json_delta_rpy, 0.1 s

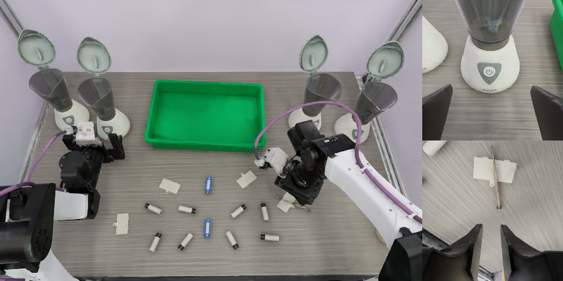R 265 -241 90, 5 9 -99, 86 -51 -1, 23. L 457 319 80, 99 0 -13, 0 -100 2, 89. Camera -3 7 850, 50 -1 -86, -1 -100 1

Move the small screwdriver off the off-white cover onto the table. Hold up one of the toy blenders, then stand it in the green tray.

{"right": {"position": {"x": -0.2, "y": -0.7, "z": -4.4}, "rotation": {"roll": -0.3, "pitch": 0.4, "yaw": 0.6}}, "left": {"position": {"x": 0.3, "y": 0.2, "z": 1.2}, "rotation": {"roll": -0.1, "pitch": 0.0, "yaw": 0.0}}}
